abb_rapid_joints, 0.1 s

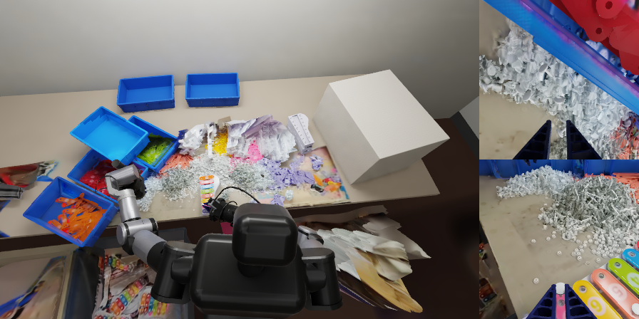R joints -35 -14 63 -83 -28 16 -91, 326 217 71, 34 86 -37, 93 -37 0, 10. L joints -30 49 16 -55 41 87 11, 389 544 74, 14 5 -99, 96 25 14, 16. Camera -49 38 1284, 48 0 -88, 4 -100 2
T_ROB_R: MoveAbsJ [-35.0,-14.3,63.4,-83.3,-27.8,16.3,-90.6], vmax, fine, tool0;
T_ROB_R: g_MoveTo 9.6;
T_ROB_L: MoveAbsJ [-30.3,49.3,16.4,-54.8,40.7,86.9,10.6], vmax, fine, tool0;
T_ROB_L: g_MoveTo 15.8;

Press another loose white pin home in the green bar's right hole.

T_ROB_R: MoveAbsJ [-36.0,-14.5,64.7,-82.8,-25.3,15.4,-86.7], vmax, fine, tool0;
T_ROB_R: g_MoveTo 0.0;
T_ROB_L: MoveAbsJ [-30.9,49.4,16.0,-52.8,40.4,85.6,11.1], vmax, fine, tool0;
T_ROB_L: g_MoveTo 16.6;
